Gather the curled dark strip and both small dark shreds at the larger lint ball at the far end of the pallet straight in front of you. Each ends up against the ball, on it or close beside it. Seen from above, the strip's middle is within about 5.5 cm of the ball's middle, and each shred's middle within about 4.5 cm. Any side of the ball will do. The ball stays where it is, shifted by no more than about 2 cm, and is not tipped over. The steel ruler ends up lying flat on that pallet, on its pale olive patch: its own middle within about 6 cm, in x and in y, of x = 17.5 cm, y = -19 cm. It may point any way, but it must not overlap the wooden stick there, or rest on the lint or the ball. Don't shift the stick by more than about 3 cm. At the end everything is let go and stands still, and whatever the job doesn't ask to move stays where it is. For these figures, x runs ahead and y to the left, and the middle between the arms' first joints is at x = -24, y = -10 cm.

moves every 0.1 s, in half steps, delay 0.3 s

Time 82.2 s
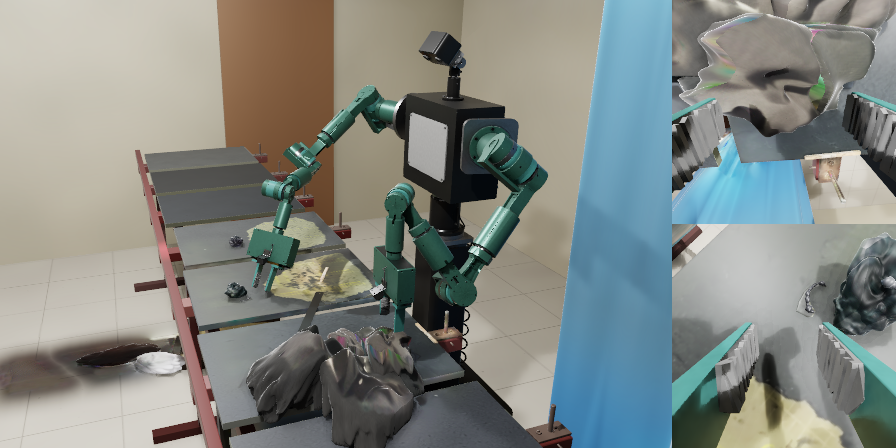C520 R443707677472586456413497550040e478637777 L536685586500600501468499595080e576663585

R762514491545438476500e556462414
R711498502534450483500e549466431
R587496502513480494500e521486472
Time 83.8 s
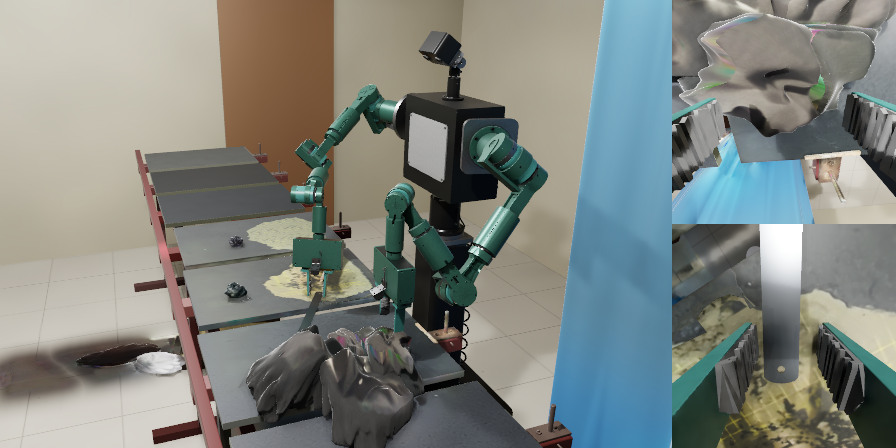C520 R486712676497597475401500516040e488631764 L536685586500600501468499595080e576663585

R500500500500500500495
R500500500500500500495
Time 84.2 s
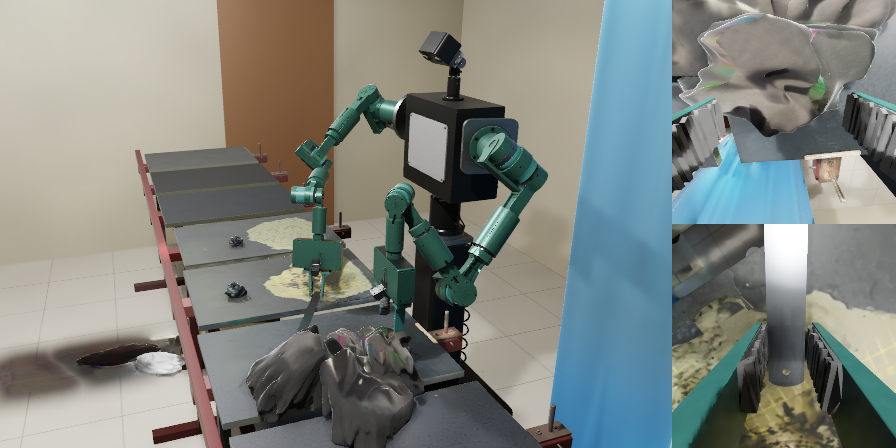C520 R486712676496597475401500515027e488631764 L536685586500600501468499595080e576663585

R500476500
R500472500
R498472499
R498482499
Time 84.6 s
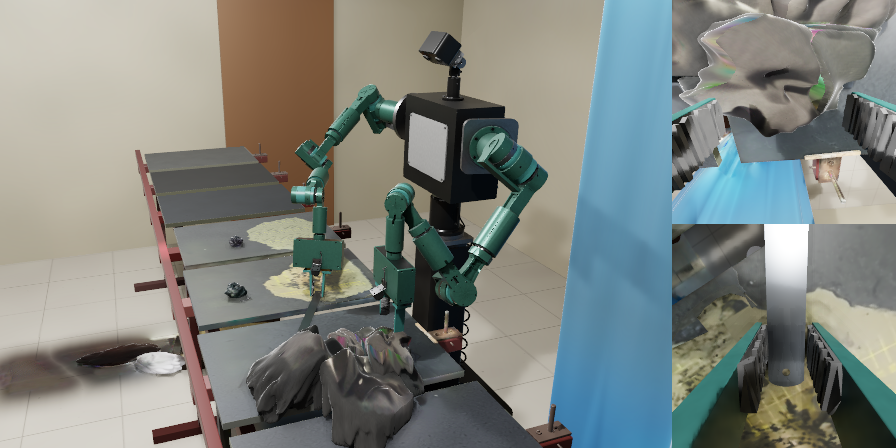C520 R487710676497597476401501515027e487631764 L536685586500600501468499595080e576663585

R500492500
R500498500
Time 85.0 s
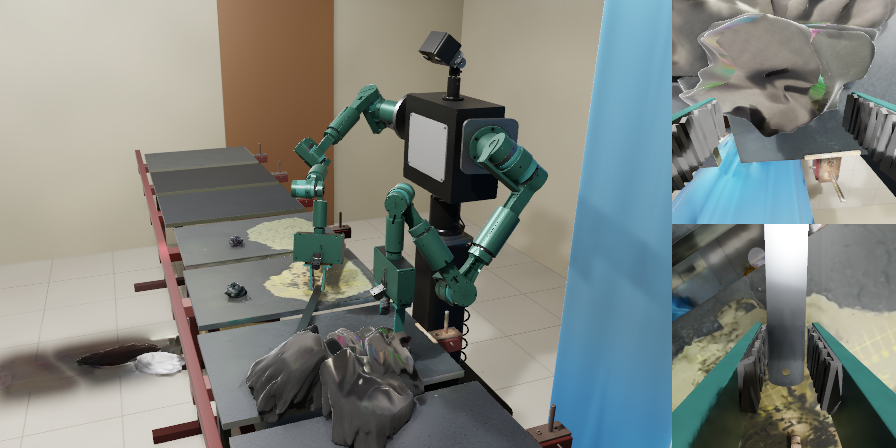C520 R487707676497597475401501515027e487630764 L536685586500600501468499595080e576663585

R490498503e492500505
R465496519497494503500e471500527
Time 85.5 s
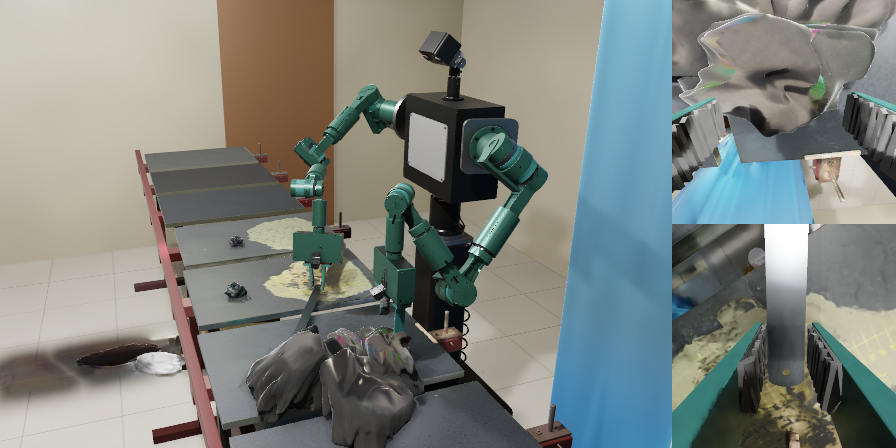C520 R484707678497597474401500513027e483630767 L536685586500600501468499595080e576663585

R426502620498480506500e415482624
R444504644502480501500e423474638
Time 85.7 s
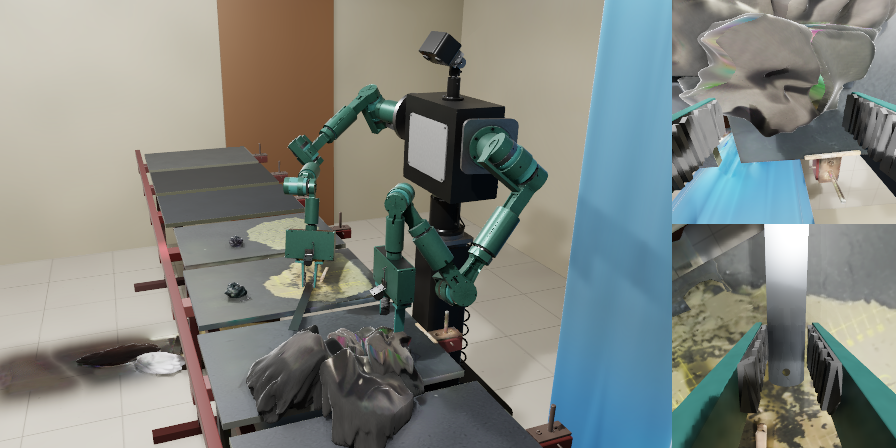C520 R475706685495596472400497508027e475629775 L536685586500600501468499595080e576663585

R467506656505480498500e438468639
R487508655508482496500e453466632
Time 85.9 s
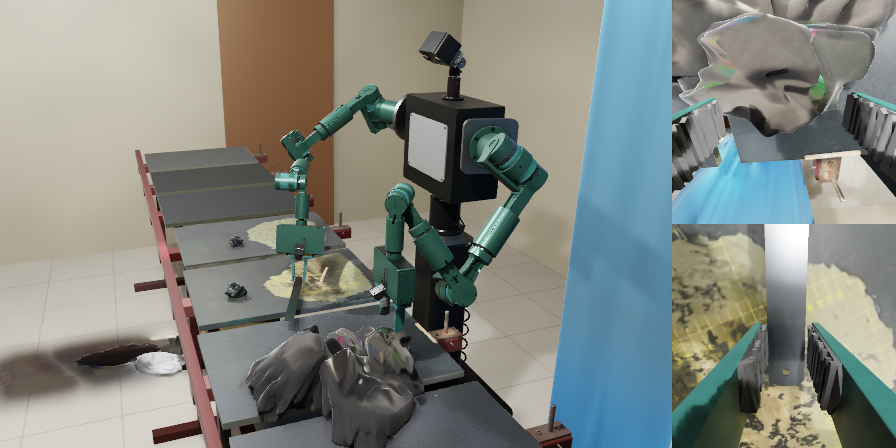C520 R467706697496595470400495499027e467628788 L536685586500600501468499595080e576663585

R504506638508484495500e469466612
R513502609505490493500e482470589
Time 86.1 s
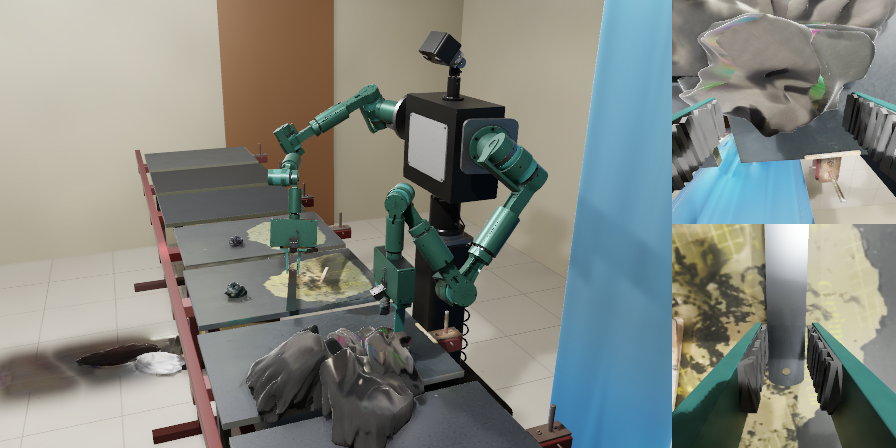C520 R464707718500596472401497489027e458624807 L536685586500600501468499595080e576663585

R509500567502496494500e491482554
R502500524e497494520
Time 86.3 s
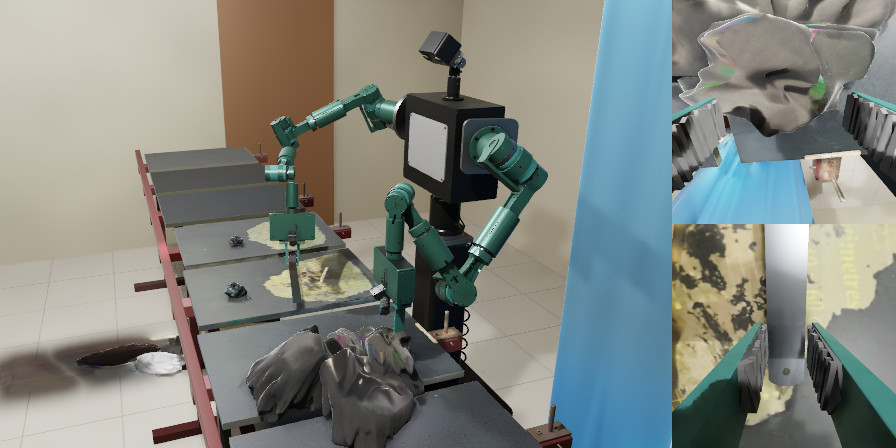C520 R465708729503597475401499484027e456621815 L536685586500600501468499595080e576663585

R497500503
hold
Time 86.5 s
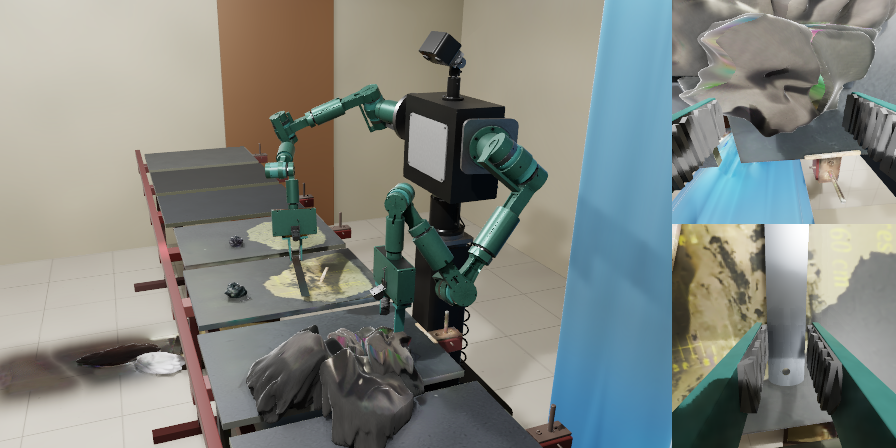C520 R466708738505597476402501482027e454619821 L536685586500600501468499595080e576663585

hold
hold
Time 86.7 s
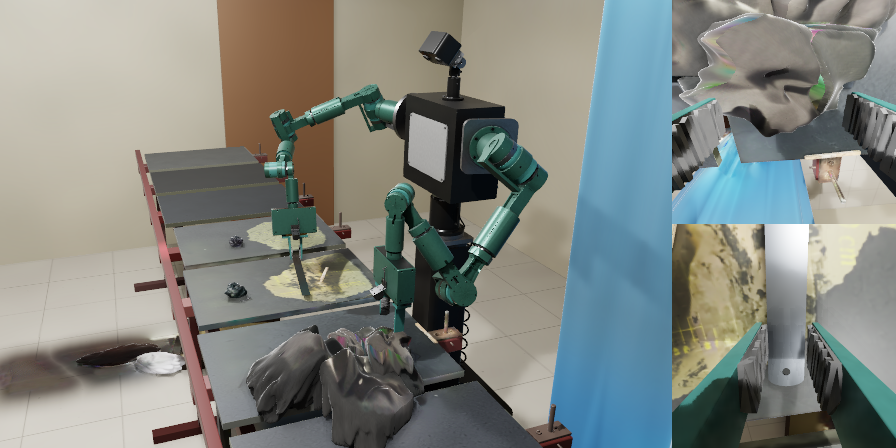C520 R466708738506597476402501482026e454619823 L536685586500600501468499595080e576663585

R501508498
R500516500
R498516499
R500516500
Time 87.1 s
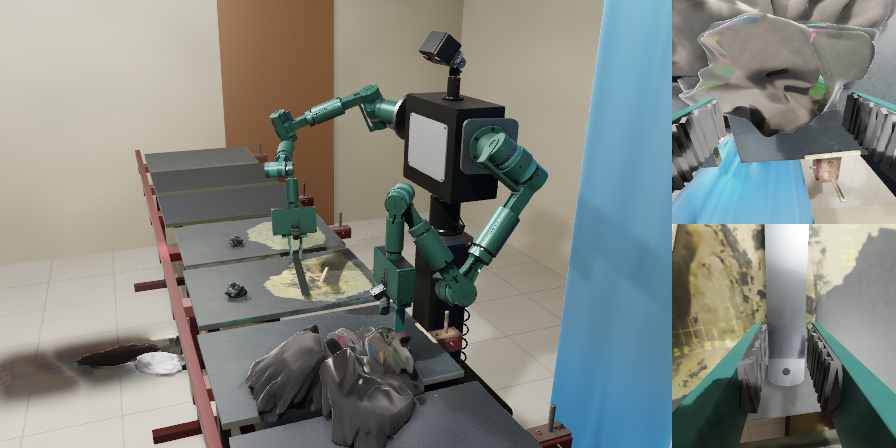C520 R466708737506597476402501482026e454619823 L536685586500600501468499595080e576663585

R502516501
R502512501
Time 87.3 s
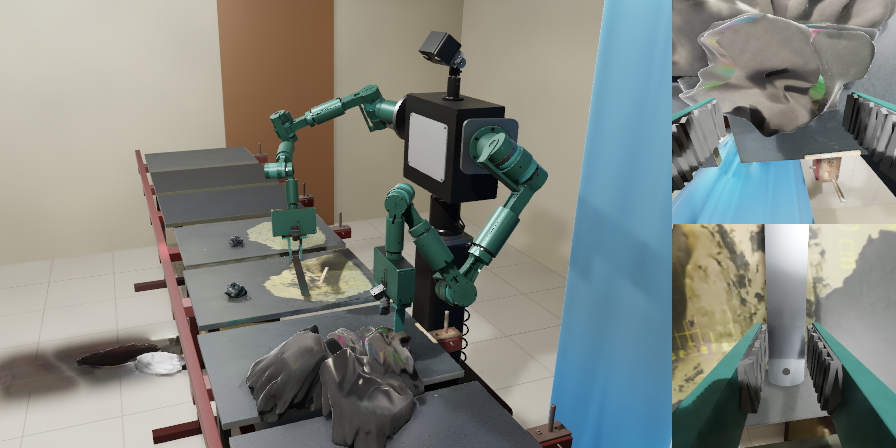C520 R465709737505597475402501482026e455620823 L536685586500600501468499595080e576663585

R500504500502500501514
R501500498500500500514
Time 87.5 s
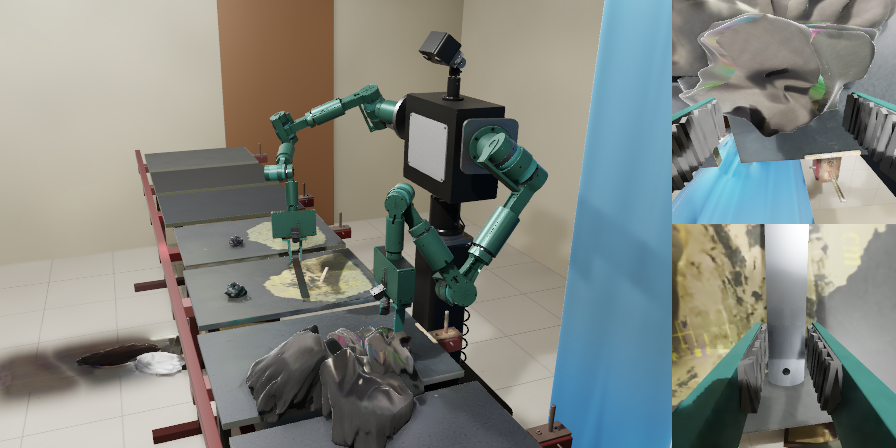C520 R465711737505597475402501482026e455621823 L536685586500600501468499595080e576663585

R500500500500500500508
hold
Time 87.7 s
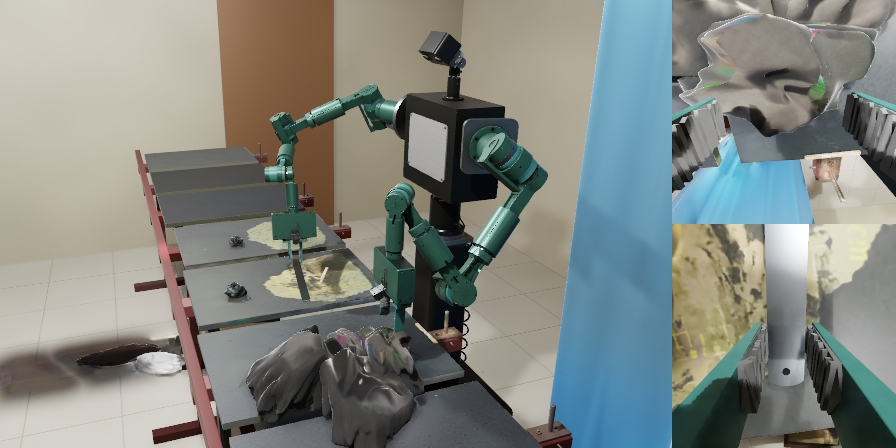C520 R466712737505597476402501482033e455621822 L536685586500600501468499595080e576663585

hold
hold
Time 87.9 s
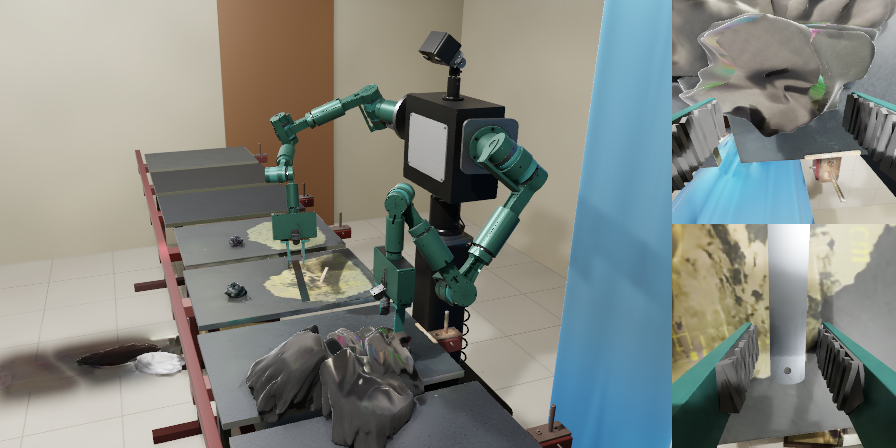C520 R466712737505597476402501482040e455621822 L536685586500600501468499595080e576663585

R500488500
R500476500
R500478500
R498480499499500502540
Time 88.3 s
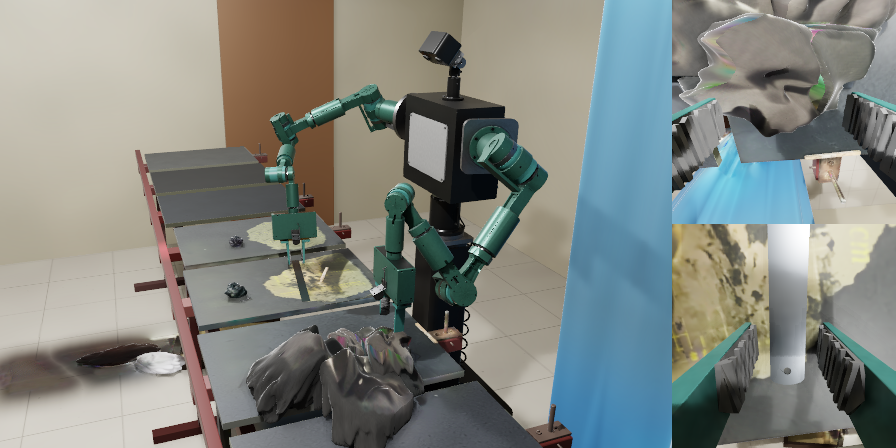C520 R466712737506597476402501482040e455621822 L536685586500600501468499595080e576663585

R500478500500500500540
R500488500500500500530
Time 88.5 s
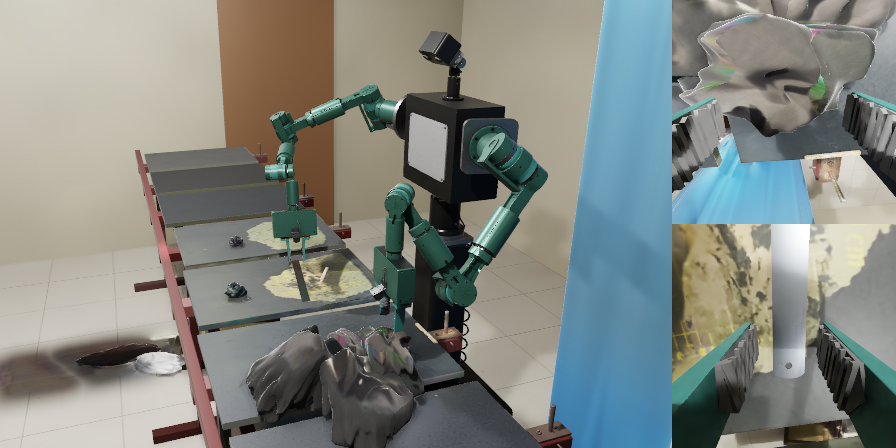C520 R466709737506597476402501482040e454619822 L536685586500600501468499595080e576663585

R498498499500500500518
R500500500500500500507
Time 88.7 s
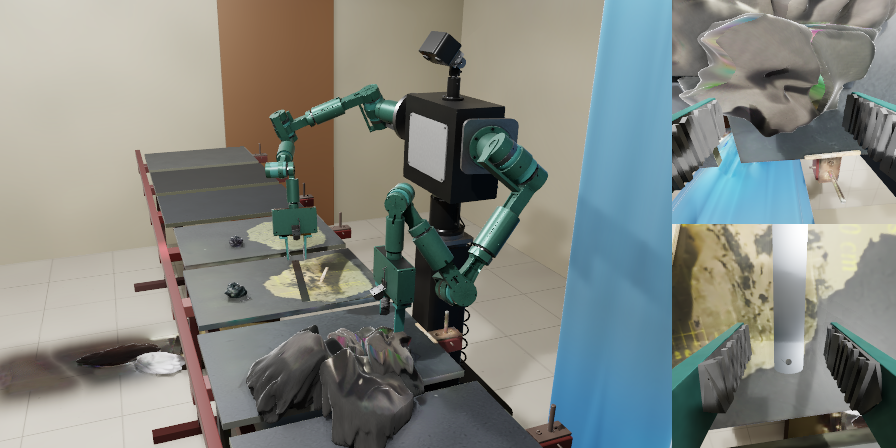C520 R466707737505597476402501482062e454618822 L536685586500600501468499595080e576663585

hold
hold
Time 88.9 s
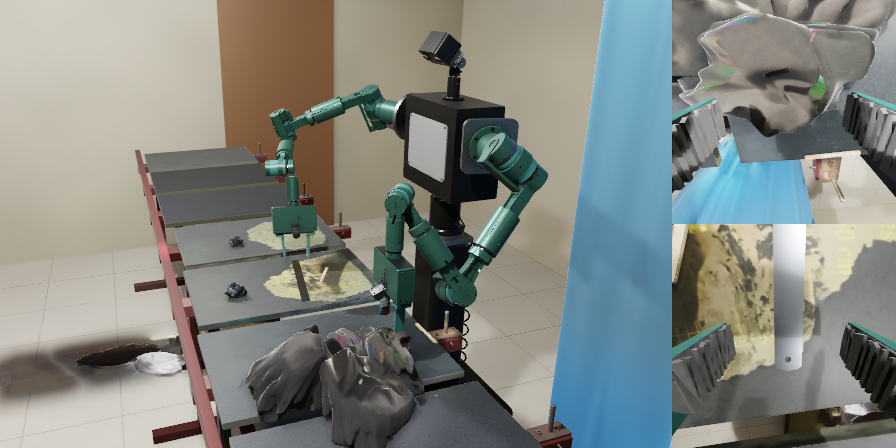C520 R466706737505597476402501482080e454618822 L536685586500600501468499595080e576663585

R486478527e494478528
R465428587e488430589
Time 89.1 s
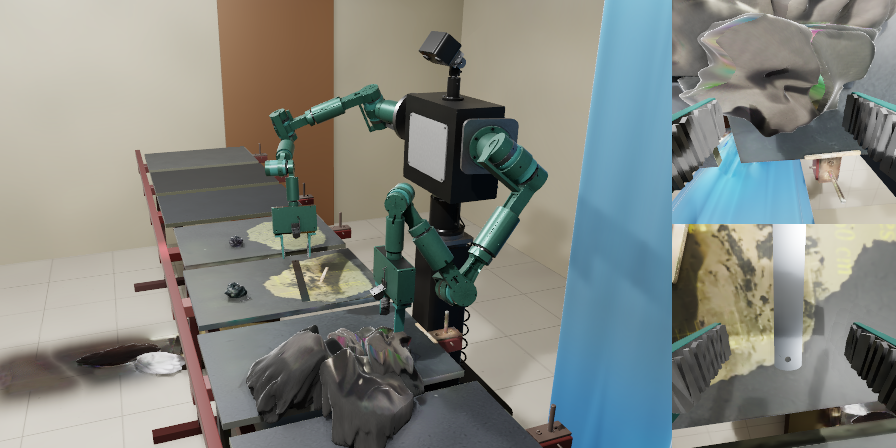C520 R466705738506597476402501482080e454617824 L536685586500600501468499595080e576663585

R464396630e495400633
R477416609e507420612
R491464548e507466550
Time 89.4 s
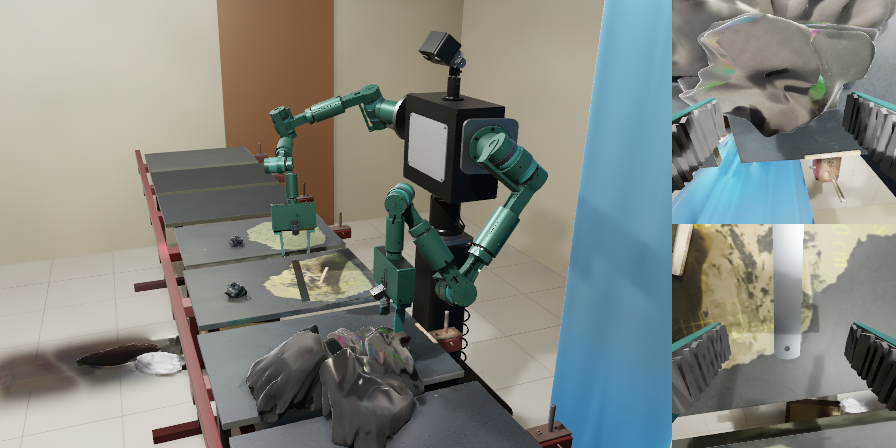C520 R463699745506597476402501481080e453611832 L536685586500600501468499595080e576663585

R497494509
hold
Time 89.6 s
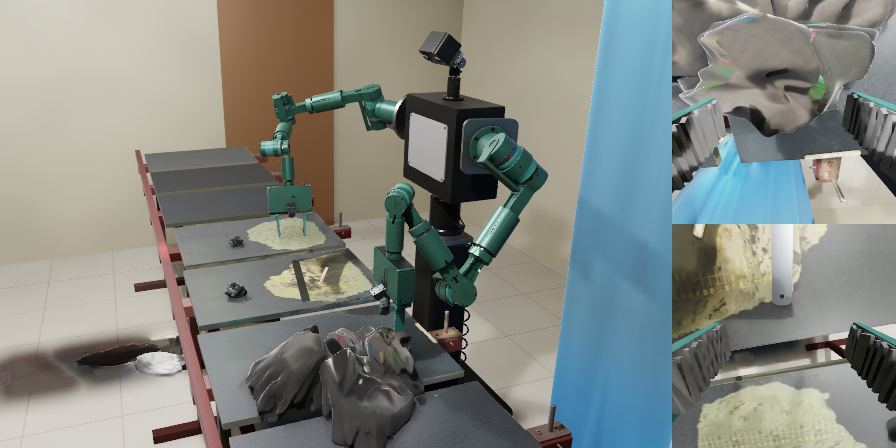C520 R460689758505597476402500482080e453603842 L536685586500600501468499595080e576663585

hold
hold
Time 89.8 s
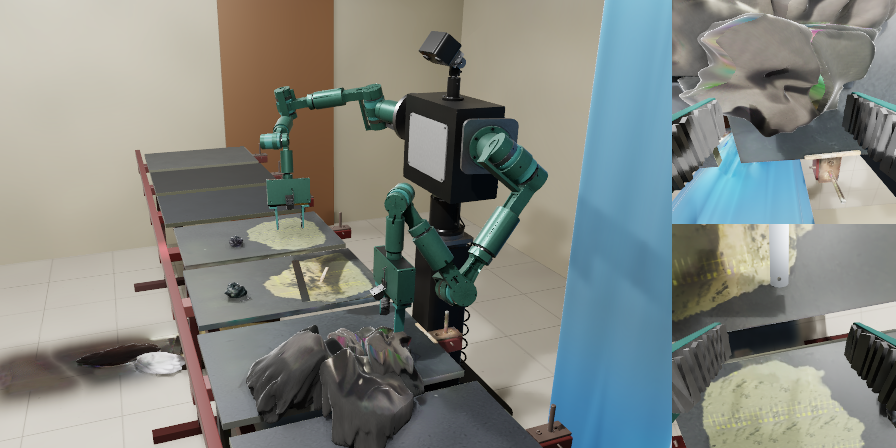C520 R460688759505597476402500482080e453601845 L536685586500600501468499595080e576663585

hold
hold
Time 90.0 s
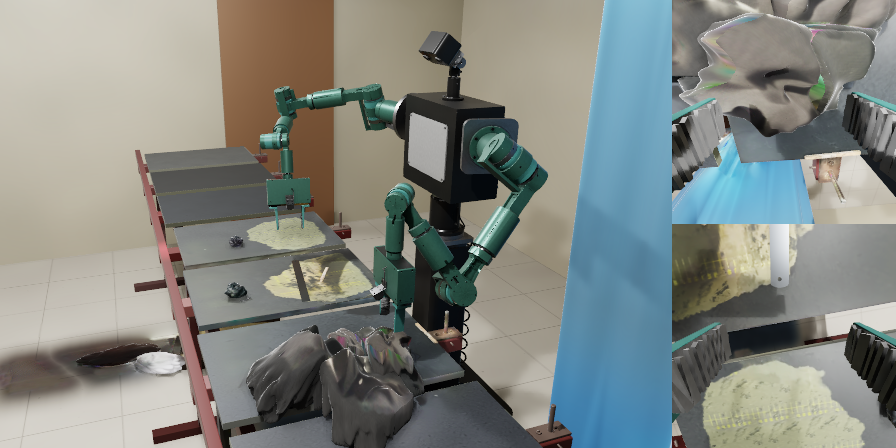C520 R460688759505597476402500482080e453601845 L536685586500600501468499595080e576663585

hold
hold
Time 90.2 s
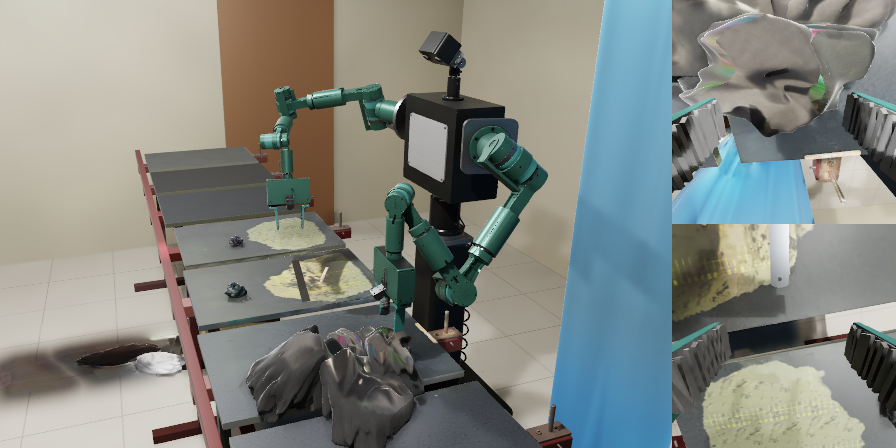C520 R460688759505597476402500482080e453601845 L536685586500600501468499595080e576663585

hold
hold
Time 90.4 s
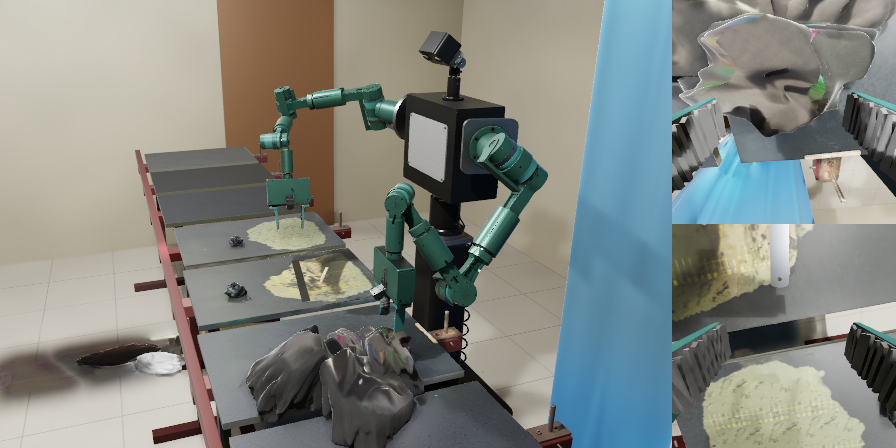C520 R460688759505597476402500482080e453601845 L536685586500600501468499595080e576663585

hold
hold
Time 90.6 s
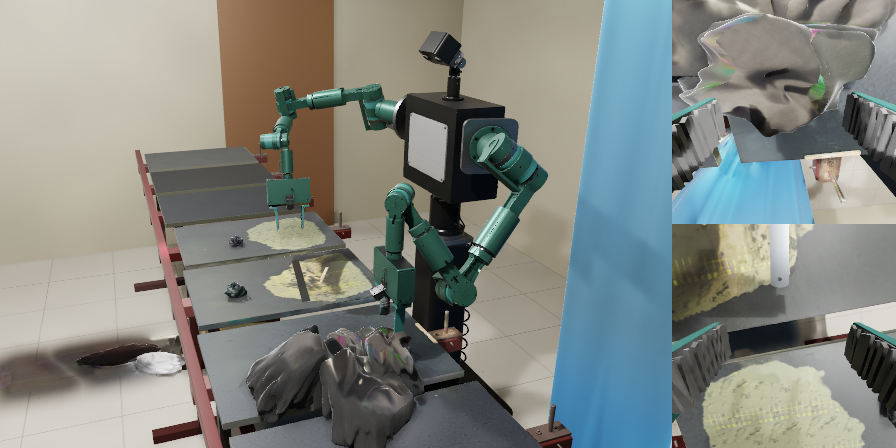C520 R460688759505597476402500482080e453601845 L536685586500600501468499595080e576663585

hold
hold
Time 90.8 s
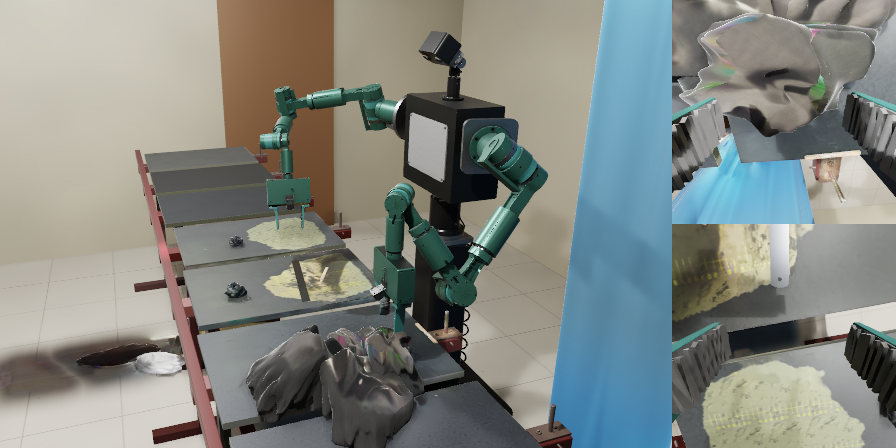C520 R460688759505597476402500482080e453601845 L536685586500600501468499595080e576663585

done
